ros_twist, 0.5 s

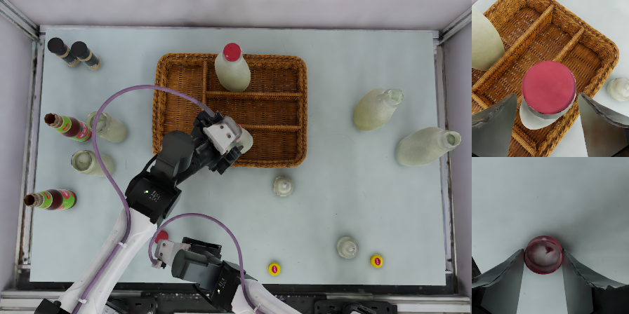R 149 92 19, 12 46 -88, 97 -25 0, 37. L 436 16 196, 56 -69 -45, -77 -64 1, 64. Camera 302 1 1008, 11 0 -99, 1 -100 0

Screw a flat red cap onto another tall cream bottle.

right_twist: {linear: {x: 0.007, y: 0.004, z: 0.059}, angular: {x: 0.36, y: 0.24, z: -0.12}}
right_gripper: {position: 0.026}
left_twist: {linear: {x: -0.040, y: 0.053, z: 0.086}, angular: {x: -0.03, y: -0.03, z: -0.01}}
left_gripper: {position: 0.065}
